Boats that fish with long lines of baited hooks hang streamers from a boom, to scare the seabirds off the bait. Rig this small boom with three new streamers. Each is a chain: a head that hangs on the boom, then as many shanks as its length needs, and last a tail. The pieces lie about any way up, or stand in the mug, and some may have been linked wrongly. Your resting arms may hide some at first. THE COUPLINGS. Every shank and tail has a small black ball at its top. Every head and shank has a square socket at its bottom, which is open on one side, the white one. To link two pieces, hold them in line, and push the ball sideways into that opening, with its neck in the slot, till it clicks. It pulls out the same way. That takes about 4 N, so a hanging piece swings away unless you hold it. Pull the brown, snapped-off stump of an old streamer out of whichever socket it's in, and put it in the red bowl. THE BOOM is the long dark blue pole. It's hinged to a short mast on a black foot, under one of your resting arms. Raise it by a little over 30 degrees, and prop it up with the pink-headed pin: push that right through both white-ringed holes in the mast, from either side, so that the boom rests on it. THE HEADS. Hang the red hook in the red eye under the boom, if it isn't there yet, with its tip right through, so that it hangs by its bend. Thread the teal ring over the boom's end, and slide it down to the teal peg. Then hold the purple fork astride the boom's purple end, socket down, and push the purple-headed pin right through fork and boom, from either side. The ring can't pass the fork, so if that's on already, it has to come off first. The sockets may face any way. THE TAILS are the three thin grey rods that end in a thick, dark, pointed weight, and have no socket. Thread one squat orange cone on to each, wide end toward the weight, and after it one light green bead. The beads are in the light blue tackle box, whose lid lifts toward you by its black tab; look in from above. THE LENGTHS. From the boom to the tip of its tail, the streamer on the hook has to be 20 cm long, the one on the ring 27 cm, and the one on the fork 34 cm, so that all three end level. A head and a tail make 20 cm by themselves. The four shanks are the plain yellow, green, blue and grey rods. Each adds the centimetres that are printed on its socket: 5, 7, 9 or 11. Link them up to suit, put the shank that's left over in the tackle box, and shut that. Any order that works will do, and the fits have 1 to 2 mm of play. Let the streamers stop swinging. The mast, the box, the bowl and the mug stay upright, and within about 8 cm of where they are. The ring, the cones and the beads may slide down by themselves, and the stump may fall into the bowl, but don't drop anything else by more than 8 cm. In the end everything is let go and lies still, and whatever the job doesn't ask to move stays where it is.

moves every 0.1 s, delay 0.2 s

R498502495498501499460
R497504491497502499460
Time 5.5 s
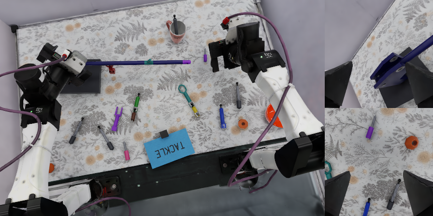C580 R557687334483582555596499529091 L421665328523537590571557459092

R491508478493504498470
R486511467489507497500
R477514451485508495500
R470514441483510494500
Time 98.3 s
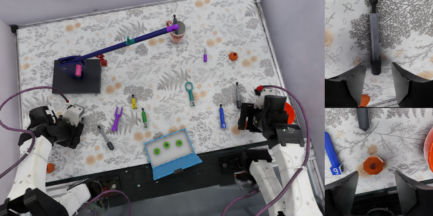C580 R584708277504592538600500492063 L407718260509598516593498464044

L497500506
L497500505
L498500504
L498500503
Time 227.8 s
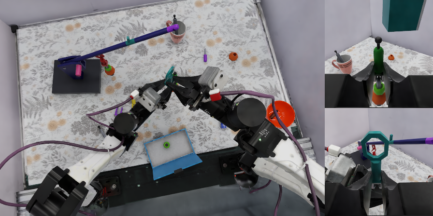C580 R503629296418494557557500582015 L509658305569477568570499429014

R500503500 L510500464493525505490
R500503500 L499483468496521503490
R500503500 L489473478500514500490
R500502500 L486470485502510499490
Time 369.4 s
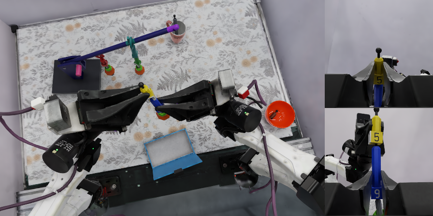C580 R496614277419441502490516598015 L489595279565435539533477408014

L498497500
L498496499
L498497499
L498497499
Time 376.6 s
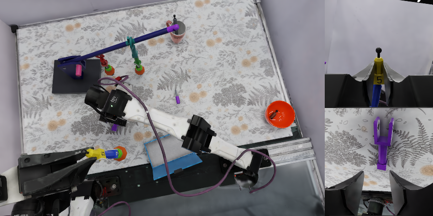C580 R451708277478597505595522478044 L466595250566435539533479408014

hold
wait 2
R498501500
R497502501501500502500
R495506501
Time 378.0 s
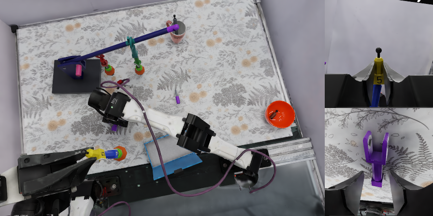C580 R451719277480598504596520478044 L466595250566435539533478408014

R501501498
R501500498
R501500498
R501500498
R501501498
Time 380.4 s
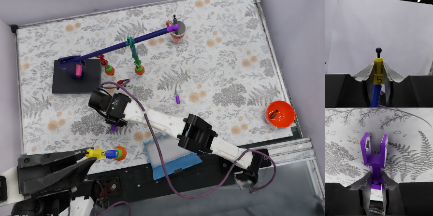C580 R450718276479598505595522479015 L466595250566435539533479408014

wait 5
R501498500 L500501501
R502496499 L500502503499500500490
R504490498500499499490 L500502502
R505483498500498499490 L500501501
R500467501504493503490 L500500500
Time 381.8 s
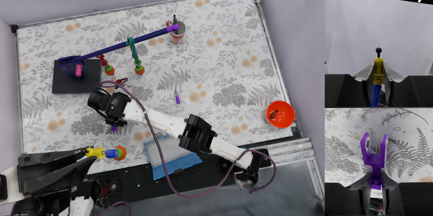C580 R451715276479598505597522488015 L466595250565435539533478408014

R487373511531469535490
R495371510535469535490
R502377508538470533490
R512384506540473531490
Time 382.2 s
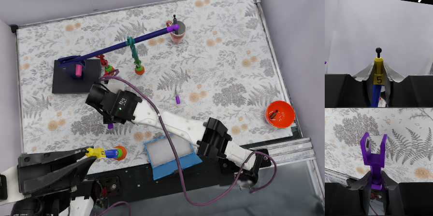C580 R450686278452587516587544522015 L466595250565435539533478408014

R518387506542475531490
R525387504545477530490
R530384503548479531490
R538385501551482531490
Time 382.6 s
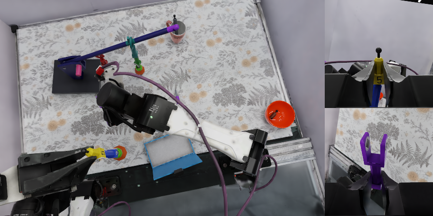C580 R457659277429566525565548558015 L466595250565435539533478408014

R544388499552485531490
R549395497551489530490
R551401496549492529490
R546417495542495526490
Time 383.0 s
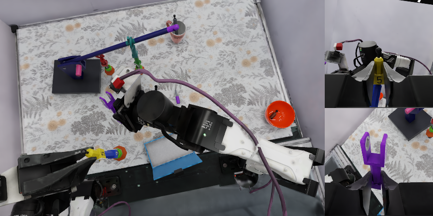C580 R471632275412535531542529586015 L466595250565435539533478408014

R541432495535497523490
R528452497524499518490 L500501502502498501490
R518468498516500514490 L500502505503496502490
R509478499510500510490 L501508514504490504490
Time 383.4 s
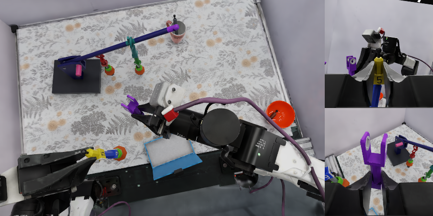C580 R483616273406510534534508594015 L466595250565435539533478408014

R505484500506500508490 L502514524504486505490
R504484500504500508490 L504523535505481507490
R503482500504500509490 L504532545506476509490
R504482500504500509490 L508540551506474510490
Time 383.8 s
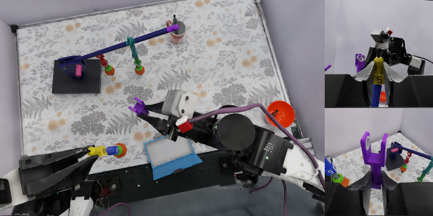C580 R485614272406505534534501594015 L467595252565434539541487410014

R504481500504500509490 L512544554506474511490
R504480499503500508490 L516547552504478511490
R505480499503500508490 L518547548503481511490
R505481499503500508490 L518543538502486510490
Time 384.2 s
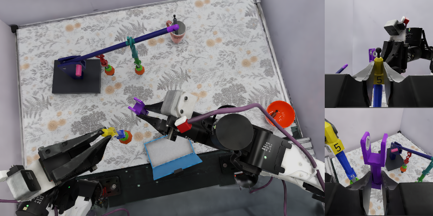C580 R485614273406504534534501594015 L471605263562436546557496418014

R504484499503500507490 L518536527502490509490
R501489500502499505490 L515527515502495507490
R499495500 L513522508501499505490
R497501501 L508514503501500503490
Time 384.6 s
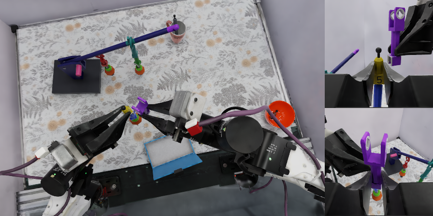C580 R487609272406496534534501594015 L478619275563445555565498424014

R497504500 L504508499502501502490
R497505499 L502503496503501501490
R498506500 L502502495503501501490
R498506500 L502503495503501501490
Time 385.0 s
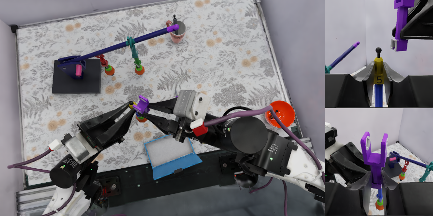C580 R487608273406494534534500594015 L480622277563448557566497425014

R498505501 L502503495503501502490
R498504501 L502502496503501501490
R499503501 L502501496502501501490
R499502500 L502500496
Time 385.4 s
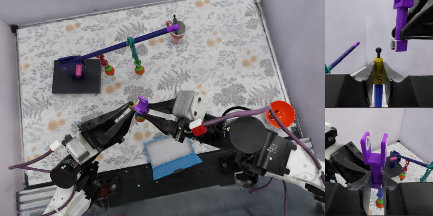C580 R487609272406495533533500594015 L480623277563447557566498425014

L502500498
L501500498
hold
hold
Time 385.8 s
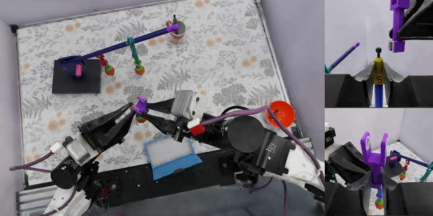C580 R486609273406496533533500594015 L480623276563447556566500425014

hold
hold
hold
hold
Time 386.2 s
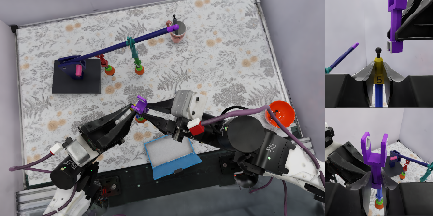C580 R486609273406496533533500594015 L480622275564446555565500424014

hold
hold
hold
hold
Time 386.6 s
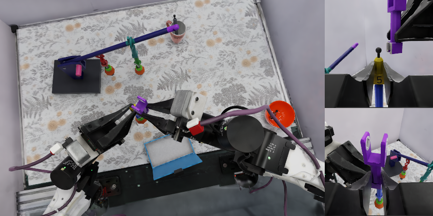C580 R486610273406496533533501594015 L480622275564447555565500424014

L500501502
L500501503499498500490
L501501503
L503501503499497500490
L503499502500496499490
L504498501500496499490
L503497500500496498490
L502496500500496498490
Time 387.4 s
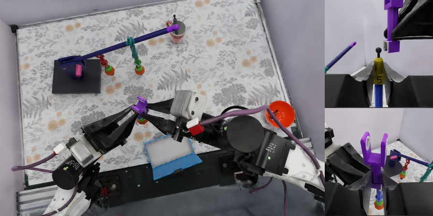C580 R486610273406496533533501594015 L482623275565447555565500424014

L501496499500497498490
L501495499501498498490
L500497500
L500497501
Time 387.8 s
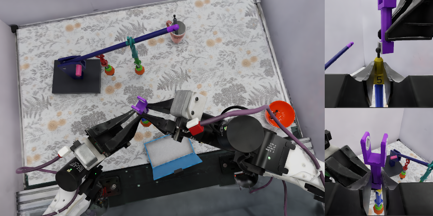C580 R486610273406496533533500594015 L484623274564447555565500424014

L500497501
L500497501
L500497500
L500497501
L500497500
L500497500
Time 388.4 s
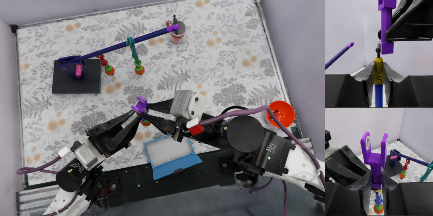C580 R486610273406496533533501594015 L484623274564447556566499425014

L499497500
L499497500
L499497500
L499497499
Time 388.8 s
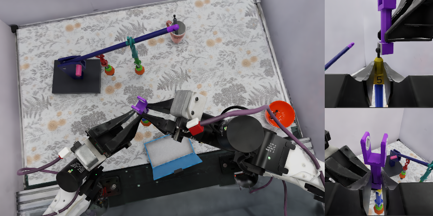C580 R486610273406496533533500594015 L484623274563446556566500425014

L499498500
hold
hold
L500500500
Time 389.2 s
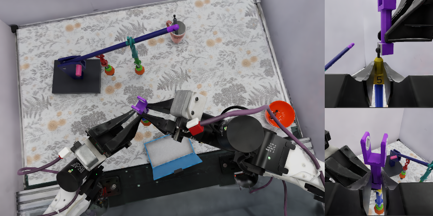C580 R486610273406496533533500594015 L484622274563446556566500425014

L501501500500499500490
L502500500500498500490
L502500500499497500490
L504500499
L506501497
L508501495499501501490
L509502494
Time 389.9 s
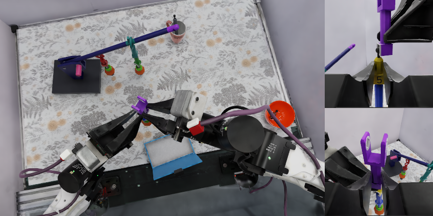C580 R486609273406496534534500594015 L485622273561445558568499427014

L510503493500504502490
L510503493500504503490
L508503494500505503490
L506503496500504503490
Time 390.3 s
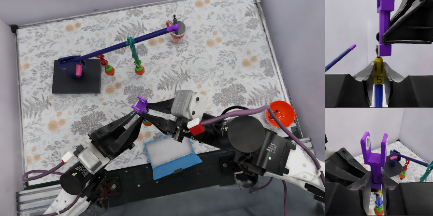C580 R486609273406496533533500594015 L486622273560445558569498427014

L504503497500504503490
L504503497499504503490
L503502498499503502490
L500501500
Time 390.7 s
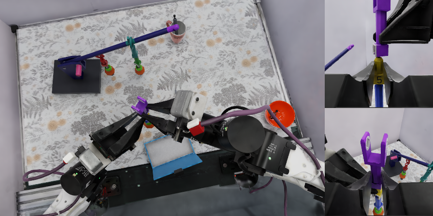C580 R486609272406496533533500594015 L487622272561445556567499426014

hold
L499501501
hold
hold
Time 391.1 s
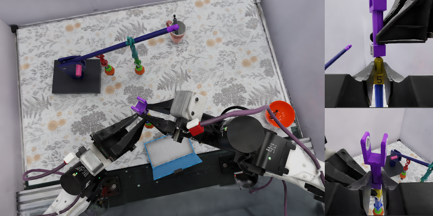C580 R486609272406496533533500594015 L487622272562445556567500425014

hold
hold
hold
hold
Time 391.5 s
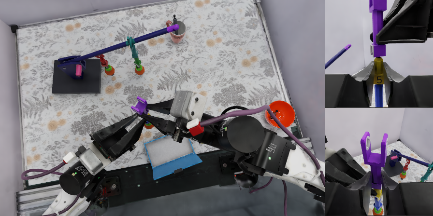C580 R486609272406496533533500594015 L487622272563446555566500425014

hold
hold
hold
hold
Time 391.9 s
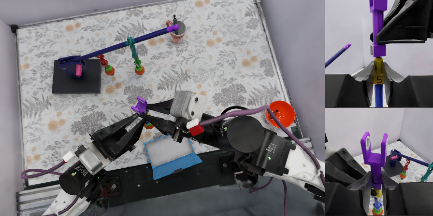C580 R486609272406496533533500594015 L487622272563446555566499425014

L500500499501500500490
L500501499
L500502499
L500504499
L500505500
L500505500
L500505500
L500506500
L500506500
L500506500
L501506501
L501505501
L501504501
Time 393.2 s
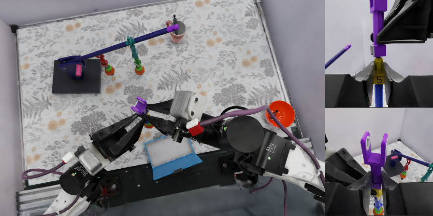C580 R486610272406497533533501595015 L486622271563445555566500425014

L501504501
R501499501 L501504501
R501499501 L501504501
R501499501 L501503501
R501498501 L501503501
R501498501 L501503501
R501498501 L501503501
R501498501 L501503501
R501498501 L501503501
R501498501 L501503501
R501498501 L501503501
R501498501 L501503501
R501498501 L501503501
R501498501 L501502501
R501498501 L501502501
R501498501
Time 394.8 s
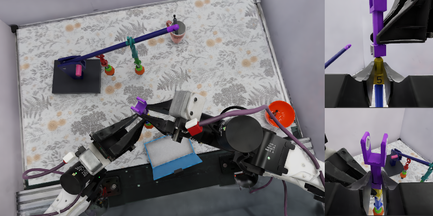C580 R486610272406497533533501594015 L487623271563445555566500425014

R499500500500500500490 L500502500499500500518
R498503499500499499490 L501502500500500500518
R498501499 L500501500500500500517
R499501497 L499493498
R499501496 L498488496504500498500
R499501496 L498488496504500498500
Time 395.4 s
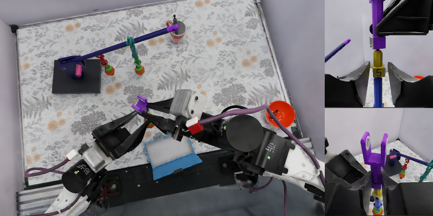C580 R486610273406497534534501594015 L487626272564448557566499425031

R499501495 L498487496504500497500
R499501495 L498487496504500497500
R499500493500496500490 L496487495504500497500
R500499492501494501490 L495486493505501497500
R500501493501490501490 L493493492503500498500
R500504495502487502490 L491501492502499498500
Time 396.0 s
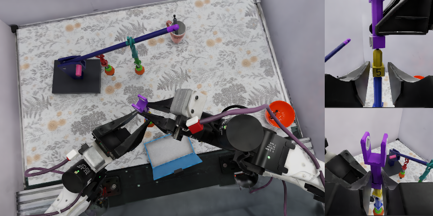C580 R487610273406497534534501594015 L487626272564448556566499425031

R502510500503484502490 L489517500496494500509
R503517501503481501490 L488533509489489502509
R507522507504478501490 L490545520481482504507
R509523511505477501490 L490552527476477504500
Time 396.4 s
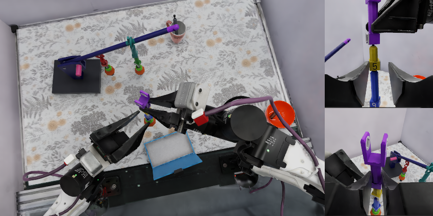C580 R488612277404495527527499596015 L485629271563449559567498426039

R512528518505477500490 L497558529471476505500
R513533523504478499490 L500562530469475506500
R513541529503478497490 L507567530466476508500
R514548532501479496490 L512565528465477509500
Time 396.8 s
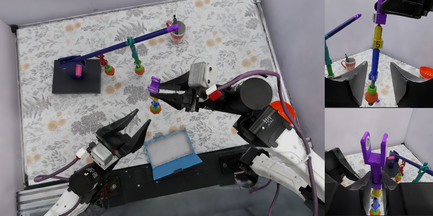C580 R494617288401492515515494599015 L485644275554469578579486440040

R515549533500480495490 L514558526466478507500
R516548532499480495490 L515553523467478506500
R515546532497481495490 L514555520467477506500
R514544532495482495490 L513554519467477507500
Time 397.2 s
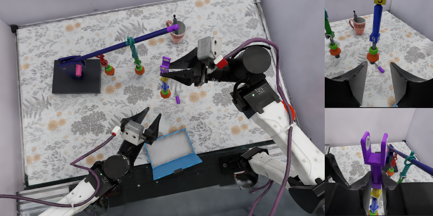C580 R500629304400495503504491600015 L493668282541510591590483460040

R511536531494483496490 L513554517467477508500
R509526530495484497490 L512555516466476509500
R505516526496486498490 L511554513467476510500
R503513523496488498490 L510552512467476511500
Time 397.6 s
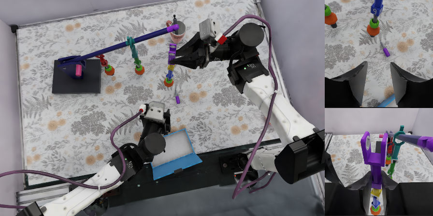C580 R504642317400498494494496600015 L499684287524540588597485480040

R500511517495491498490 L509547512470477510500
R498510514494492497490 L508541515473478510500
R498508509494494497490 L509531518480482506500
R497507507494496497490 L512523520485485504500
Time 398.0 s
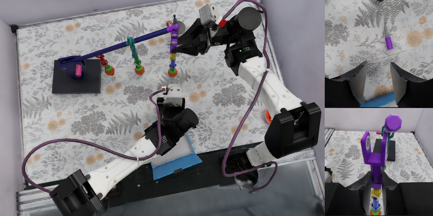C580 R505645326401498486486494599015 L507700292502568573600495502040

R499509502492497497490 L512513519492489501500
R499511501492497497490 L514505520497492498500
R499511500491498497490 L507500513500494498500
R499510500492498497490 L502496509501495498500
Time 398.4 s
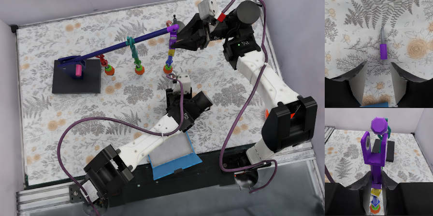C580 R504645329401499483483493598015 L513709298490578561599502514040

R500509500492498498490 L500495507502496498500
R500508499492498498490 L500494507502496498500
R500508499493498498490 L500495507502496497500
R500506499495499498490 L500494507502496497500
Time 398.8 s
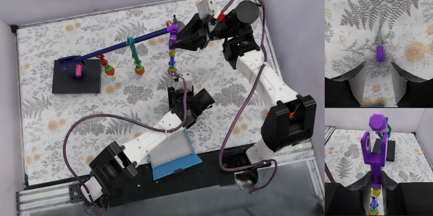C580 R504646329402499482482495598015 L513709299489579561599502515040

R500502499497499499490 L500495507502497498500
L501496505502498499500
L501498503
hold
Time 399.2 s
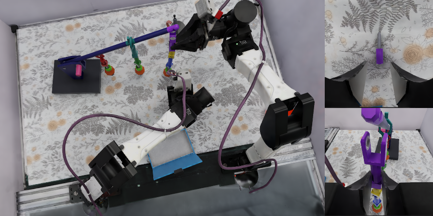C580 R504647329402499481481500598015 L514708300489578561598499518040

L499502500
hold
hold
hold
